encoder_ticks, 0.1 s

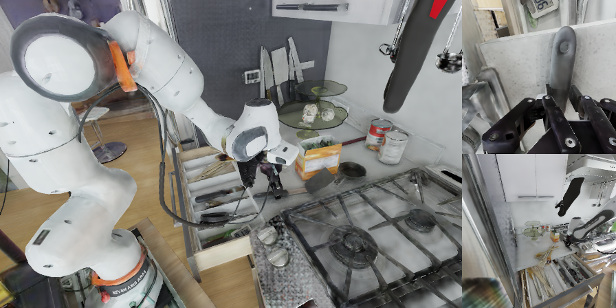R joints -52 2 40 -143 -9 153 29, 491 -113 18, 13 -9 -99, 56 83 0, 27. Camera 44 -478 590, 49 66 -57, 75 -65 -10
1451,2068,2506,419,1944,3790,2375,27

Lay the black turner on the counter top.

1454,2087,2503,433,1907,3801,2412,46
